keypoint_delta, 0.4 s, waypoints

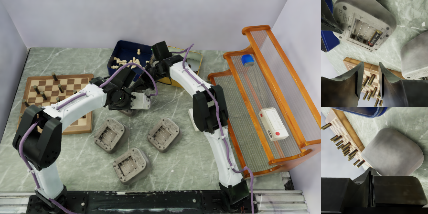R -72 888 627, -72 69 10, 62 69 -37, 0. L -128 869 542, 15 90 41, -2 42 -91, 29. Camera 968, 4 86 51, 100 -5 0

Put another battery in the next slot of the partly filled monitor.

R512522496506507498507506498 L446493464554443585497445553
